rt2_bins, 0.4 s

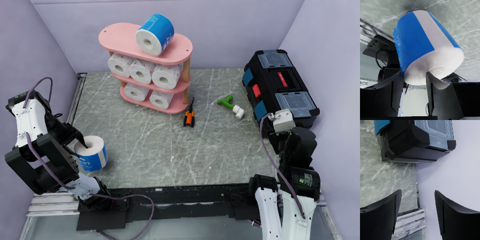R 153 -401 229, 80 -42 -43, -9 -79 61, 55. L 161 376 161, -12 -21 -97, 77 -64 4, 35. Camera -155 12 860, 53 -3 -85, -4 -100 1

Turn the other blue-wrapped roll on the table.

0 128 128 128 128 128 128 94 132 120 119 117 121 131 255
